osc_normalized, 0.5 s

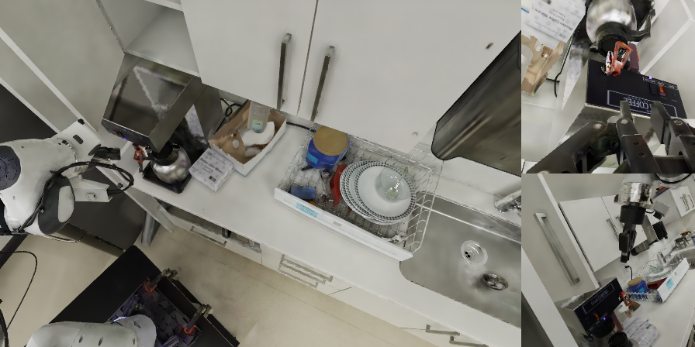R 380 294 512, 43 38 -82, -62 78 4, 25. Camera 338 -293 1185, 34 29 -89, 64 -77 -1

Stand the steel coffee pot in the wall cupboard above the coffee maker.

[0.153, -0.147, -0.373, -0.009, 0.152, 0.328, 0.43]
